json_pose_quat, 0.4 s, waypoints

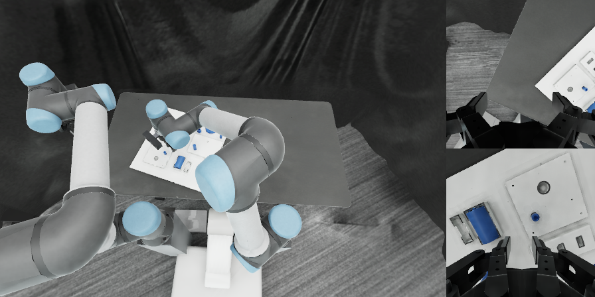R 354 214 78, -1 0 -100, 67 75 -1, 30. L 320 500 274, 0 0 -100, 42 -91 0, 85. Camera -164 -27 1056, 46 0 -89, 2 -100 1
{"right": {"position": [0.354, 0.214, 0.078], "rotation": [0.003, -0.356, -0.934, 0.002], "gripper": 0.030}, "left": {"position": [0.320, 0.500, 0.274], "rotation": [0.000, -0.977, -0.214, -0.002], "gripper": 0.085}}

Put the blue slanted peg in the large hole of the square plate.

{"right": {"position": [0.374, 0.110, 0.088], "rotation": [-0.001, -0.451, -0.892, 0.000]}, "left": {"rotation": [0.000, -0.977, -0.215, -0.002]}}
